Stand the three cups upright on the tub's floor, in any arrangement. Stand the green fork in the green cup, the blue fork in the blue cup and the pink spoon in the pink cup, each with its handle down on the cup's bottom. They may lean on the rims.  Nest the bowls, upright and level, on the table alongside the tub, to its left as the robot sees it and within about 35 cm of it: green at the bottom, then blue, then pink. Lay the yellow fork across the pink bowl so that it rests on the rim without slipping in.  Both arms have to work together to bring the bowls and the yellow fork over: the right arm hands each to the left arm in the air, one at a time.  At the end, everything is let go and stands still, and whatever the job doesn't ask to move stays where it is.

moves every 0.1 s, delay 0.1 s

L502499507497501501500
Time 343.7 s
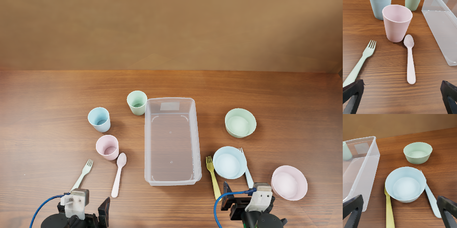C561 R557696300494538592599512501096 L445706293519556581598483489096

L504497514494502502500
L505495527488502505500
L504486539486502507500
L504476556484502509500
L504474567482502511500
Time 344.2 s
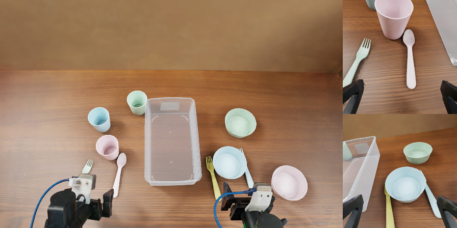C561 R557696300494538592599512501096 L447708301519571568598485489096

L505473578480504513500
L506474582478504514500
L502481568482504512500
L499488553487503510500
L497492530494502507500
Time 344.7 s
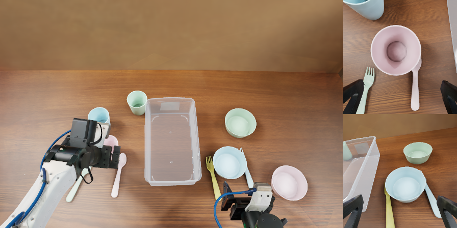C561 R557696300494538592599512501096 L449705327508594533599495488096

L498492520500501504500
L499491511503501503500
L500491510503501502500
L500492509503501502500
L501492509503501501500
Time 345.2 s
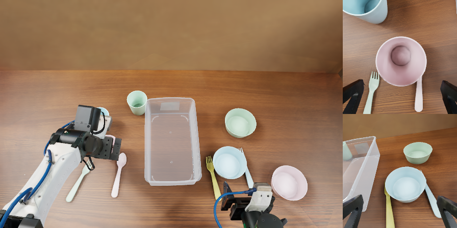C561 R557696300494538592599512501096 L448704331505596529599499488096

L501494507
L501497504
L501499502
hold
hold
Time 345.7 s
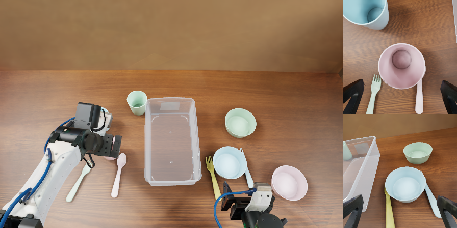C561 R557696300494538592599512501096 L449703333504595531599500487096

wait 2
L500512507
L501524513
L501530513
L500532506
L499529500497500500500
L499529496496500501500
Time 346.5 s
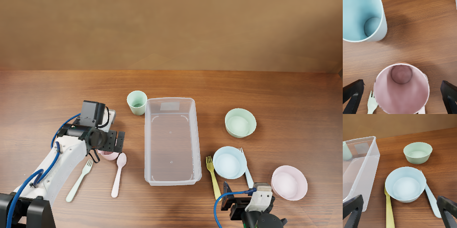C561 R557696300494538592599512501096 L450709340505594534599500487096

L499522493496500501500
L498516492496500500500
L498511491
L498511492
L498511492
L498511491
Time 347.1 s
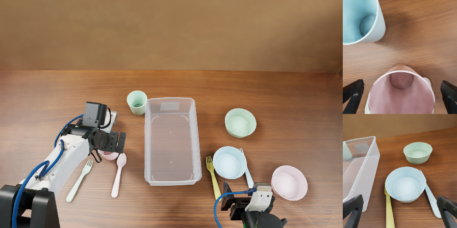C561 R557696300494538592599512501096 L450713341504594533599500487096

L499509493
L499505496
L500502498
hold
hold
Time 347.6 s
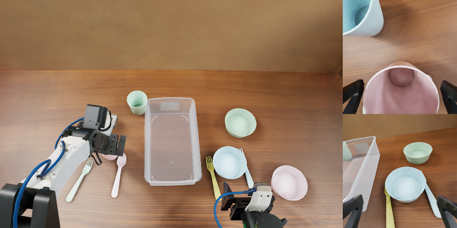C561 R557696300494538592599512501096 L450716339504595530599500487096

hold
hold
L500499500501500500467
L500499500501500500467
L500499500500500500485
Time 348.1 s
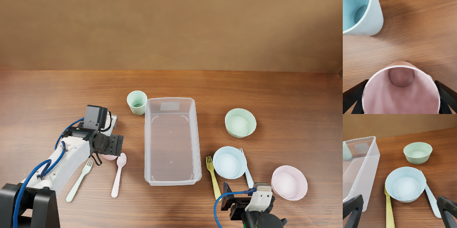C561 R557696300494538592599512501096 L450716339504595530599500487076

L500499500500500500490
L500499500500500500490
L500499500500500500490
L493479504503499500490
L486460508506498500490
L503438506507498499490
L523419507509498498490
L545417503509496498490
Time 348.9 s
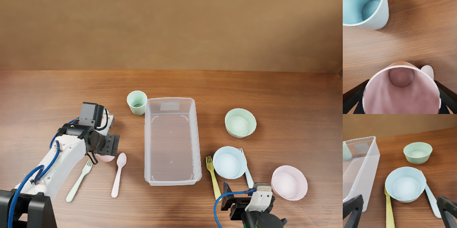C561 R557696300494538592599512501096 L449709336503596527599500487074

L559425498508493498490
L564439494506489499490
L566447493505486499490
L570464494504484499490
L573480493503483499490
